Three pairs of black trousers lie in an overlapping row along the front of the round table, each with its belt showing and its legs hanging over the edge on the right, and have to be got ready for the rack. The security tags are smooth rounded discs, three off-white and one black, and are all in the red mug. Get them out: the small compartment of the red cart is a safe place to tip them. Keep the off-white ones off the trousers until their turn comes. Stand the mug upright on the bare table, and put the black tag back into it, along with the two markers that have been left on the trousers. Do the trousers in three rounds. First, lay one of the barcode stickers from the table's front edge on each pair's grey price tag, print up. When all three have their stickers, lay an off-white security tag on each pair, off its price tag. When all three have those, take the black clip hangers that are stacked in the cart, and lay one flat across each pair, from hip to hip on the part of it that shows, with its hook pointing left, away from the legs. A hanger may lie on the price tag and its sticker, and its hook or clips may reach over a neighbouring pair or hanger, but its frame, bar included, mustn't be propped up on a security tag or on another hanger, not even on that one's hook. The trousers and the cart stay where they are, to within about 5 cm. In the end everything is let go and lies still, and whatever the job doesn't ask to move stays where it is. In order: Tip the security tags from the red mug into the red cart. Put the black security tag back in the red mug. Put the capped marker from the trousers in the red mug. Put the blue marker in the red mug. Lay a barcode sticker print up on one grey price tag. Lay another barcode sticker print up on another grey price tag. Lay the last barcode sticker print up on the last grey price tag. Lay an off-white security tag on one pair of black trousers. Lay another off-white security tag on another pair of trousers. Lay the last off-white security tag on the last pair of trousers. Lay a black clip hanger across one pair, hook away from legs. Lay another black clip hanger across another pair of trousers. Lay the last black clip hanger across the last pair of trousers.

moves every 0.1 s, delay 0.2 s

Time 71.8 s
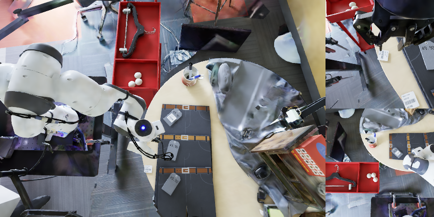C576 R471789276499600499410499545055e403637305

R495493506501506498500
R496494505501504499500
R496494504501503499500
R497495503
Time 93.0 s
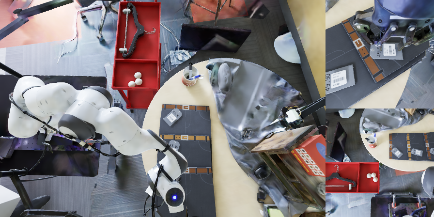C576 R506790214500600500556500583055e429669290

R469478580499471501500
R463485587498468501500
R460488589498467501500
R460489588498466501500
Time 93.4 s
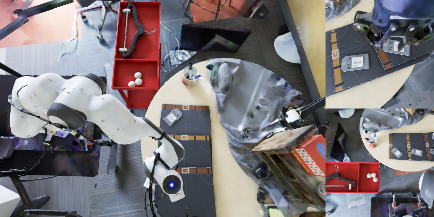C576 R502784234501600501534499594055e423658299

R461490586498466500500
R463490585499466499500
R464491584499466499500e456460511
R465491582499466499500
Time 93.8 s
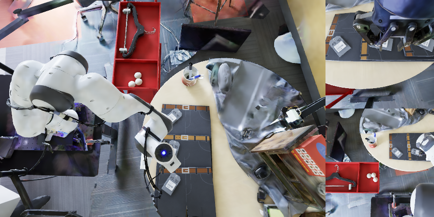C576 R494783258499600501505499600055e415647309

R467492581499466498500
R469493580500466498500
R470495580499466498500
R471497579499466497500
